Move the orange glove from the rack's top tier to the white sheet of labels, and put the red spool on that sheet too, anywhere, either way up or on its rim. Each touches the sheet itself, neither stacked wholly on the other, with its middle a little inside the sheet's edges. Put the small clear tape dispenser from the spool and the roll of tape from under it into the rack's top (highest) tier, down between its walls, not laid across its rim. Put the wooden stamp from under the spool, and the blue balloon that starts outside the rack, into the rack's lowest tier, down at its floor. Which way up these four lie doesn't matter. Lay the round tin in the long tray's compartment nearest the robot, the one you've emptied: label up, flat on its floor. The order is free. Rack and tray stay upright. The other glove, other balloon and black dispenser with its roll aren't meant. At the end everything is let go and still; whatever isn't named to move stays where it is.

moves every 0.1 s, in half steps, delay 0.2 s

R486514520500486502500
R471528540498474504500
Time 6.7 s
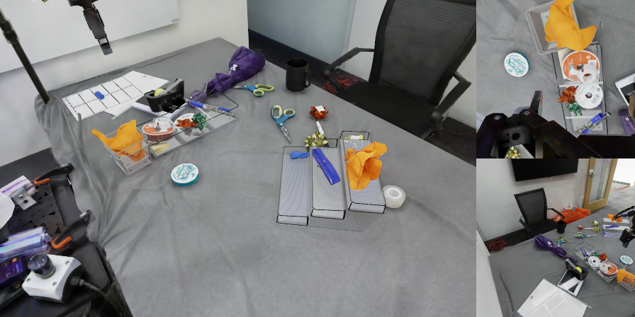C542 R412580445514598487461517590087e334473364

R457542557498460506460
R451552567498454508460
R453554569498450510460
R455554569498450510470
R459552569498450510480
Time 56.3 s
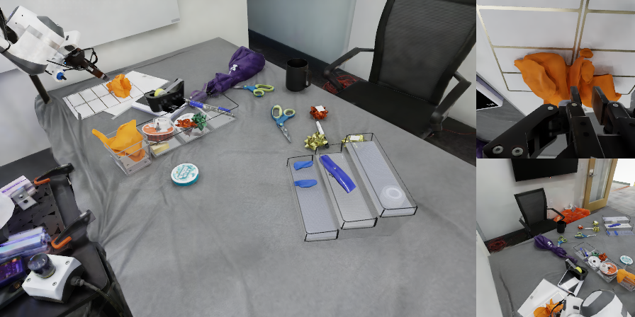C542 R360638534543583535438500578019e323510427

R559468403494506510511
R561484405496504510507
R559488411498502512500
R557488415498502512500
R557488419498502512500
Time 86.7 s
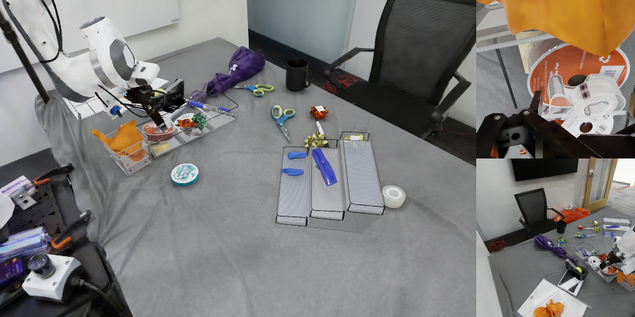C542 R431644453523597512452501588087e382492394

hold
hold
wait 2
R500498498500502500460
R500498498500502500460
R500498500500500500460
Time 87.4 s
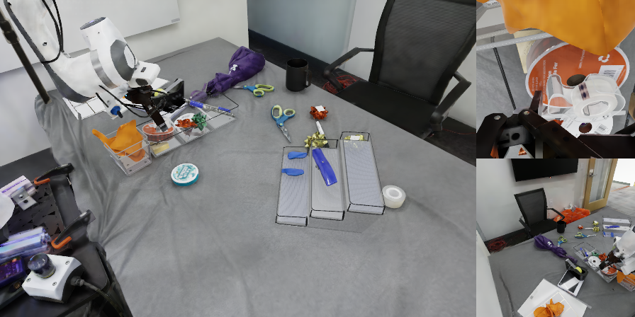C542 R431645453523597512452500588084e382492395

R500498500500500500460
R500498500500500500460
R500498500500500500460
hold
hold
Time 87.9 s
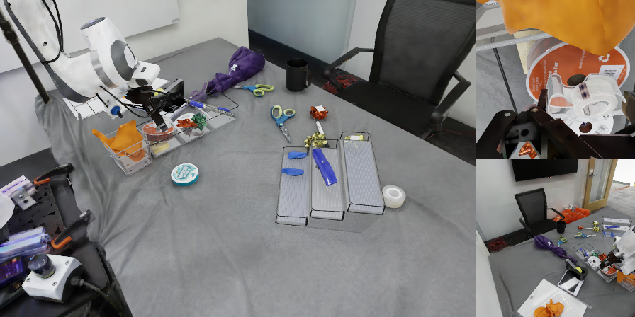C542 R431645453523597512452500588077e382491394

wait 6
R496478496
R494456492
R494416490
R494382484
R506368470496500498490
R517366454494500498490
R537404439494504496490
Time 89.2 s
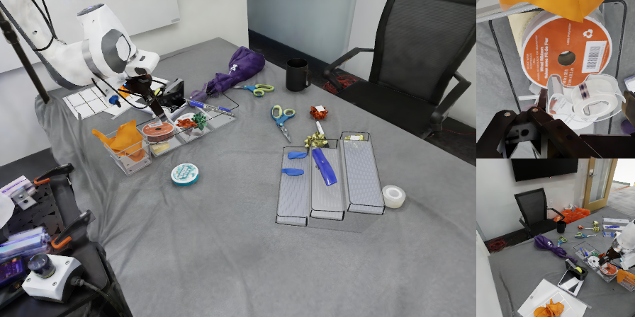C542 R432632457523596515454497589077e378487387

R555440433494506496490
R563472433494506496490
R569494439496508498490
R577502445498508498490
R585504453498508498490
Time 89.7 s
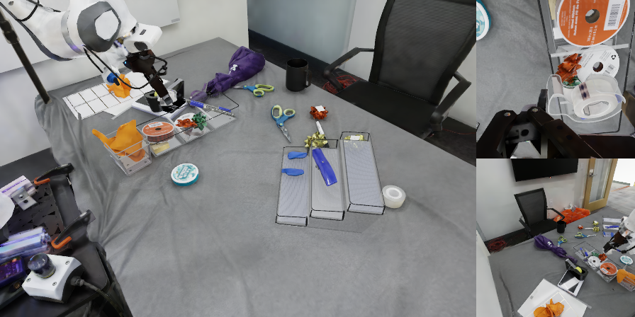C542 R443618448527595513458500591077e370480378

R591506459500508498490
R593510461500508498490
R593512463500506498490
R595514465502506498490
R597514465502506496490
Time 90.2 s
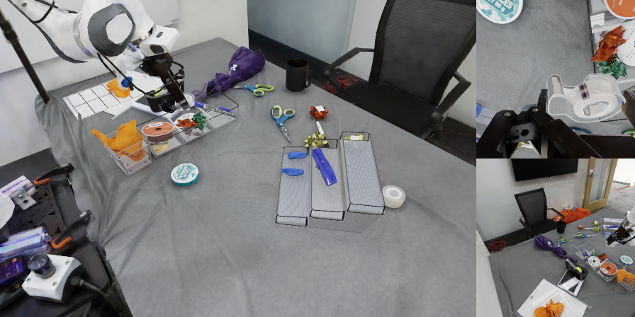C542 R457617439530595511465500594077e374481376

R596514467502508496490
R596514467502508496490
R598514467502506496490
R598514467502506496490
R599514465504506496490
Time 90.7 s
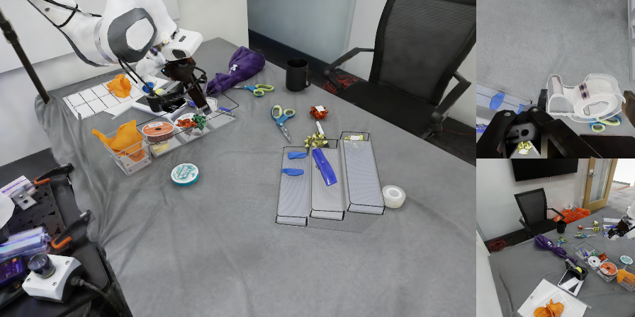C542 R475617431534593509473500596077e382485375

R599514465504506496490
R599514465504506496490
R598516467504506496490
R600516467504508496490
R598516467504508496490
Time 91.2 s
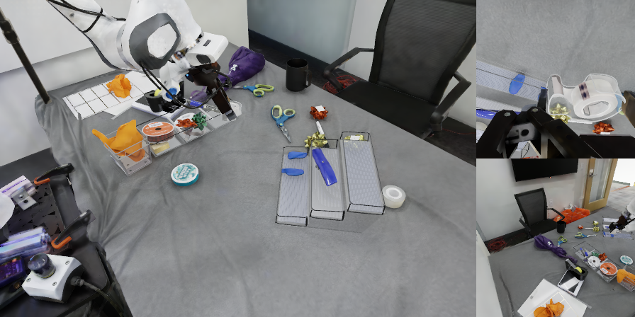C542 R492617424538592508479500598077e389489374

R600516467504508496490
R601518465504506496490
R599518465504506496490
R601518463504506496490
R601518463504508496490
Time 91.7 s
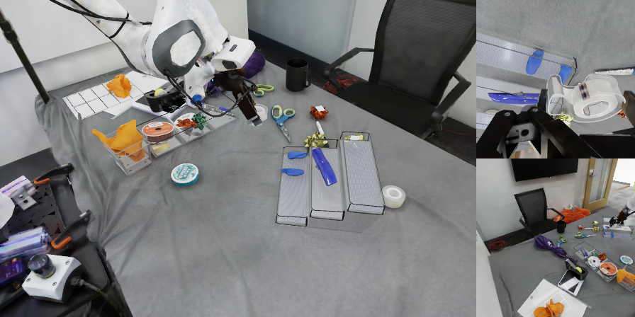C542 R507616417542590508486498599077e396495372

R599520465504508498490
R599520465504508498490
R599522465502508498490
R599522465502508498490
R599524465502508498490
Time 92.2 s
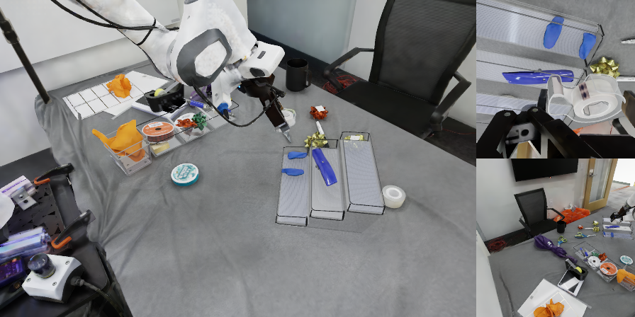C542 R526616409547588508493495600077e404503370

R601524463504508498490
R601526463504506498490
R601528461504506498490
R601528463504506500490
R601528465504508500490
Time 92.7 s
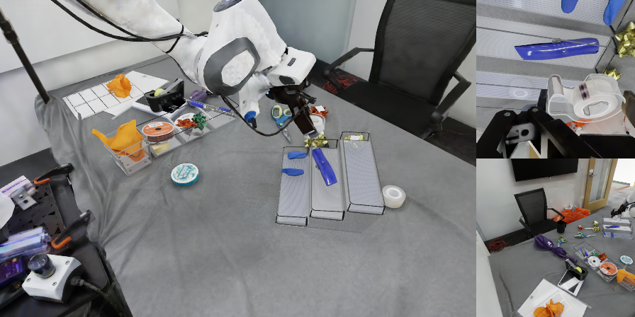C542 R543617402551586507499493600077e411513368

R600528467506508498490
R594528471506506498490
R582530475506504498490
R570530479
R556528485504502500490
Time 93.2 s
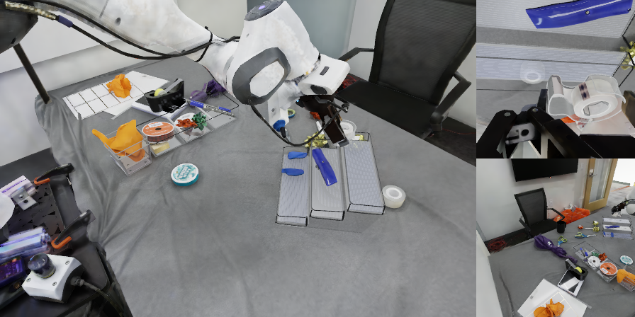C542 R557618395553585505505491599077e417524367

R542532491
R530536494
R522540496
R518540496
R514538496
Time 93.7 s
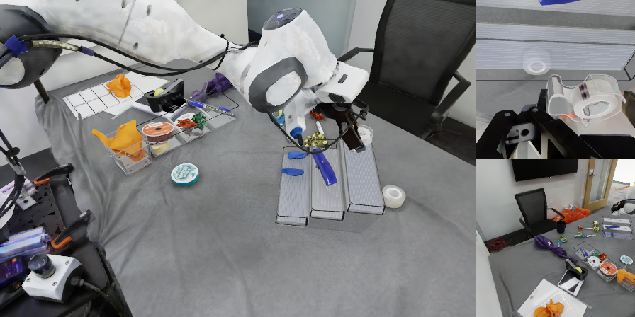C542 R565620392555583505507489599077e421535366

R512538496502498504490
R512536496
R510532498
R506528500
R502524500
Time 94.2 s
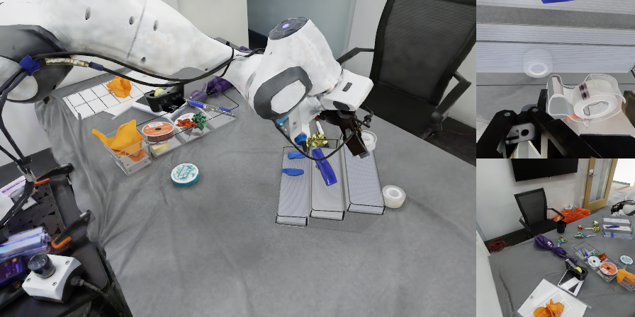C542 R567623392555583505508489599077e422540366

R500522500
R498520500
R498520502
R498516502
R500512500
